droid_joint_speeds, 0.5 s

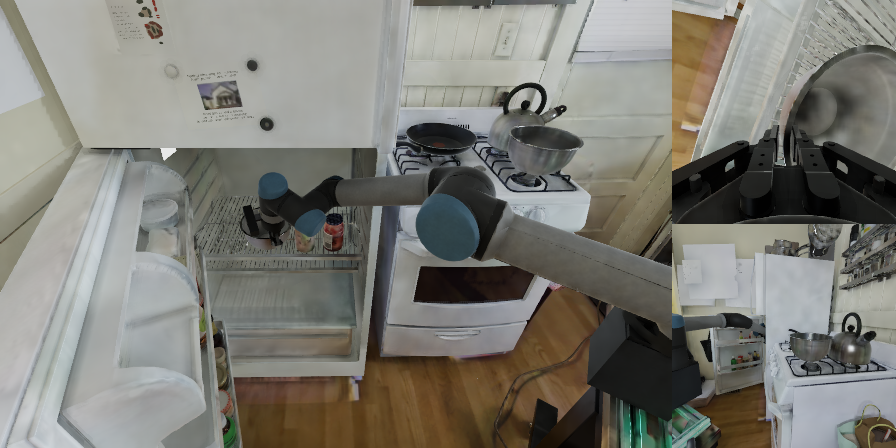R joints -178 -4 24 -130 -103 -58, 964 107 -136, 33 -22 -92, 77 -49 40, 13. Camera 316 696 553, 45 -67 -59, -83 -56 0

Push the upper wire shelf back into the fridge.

[0.07, -0.32, 0.55, -0.30, -0.12, 0.10, 0.65]
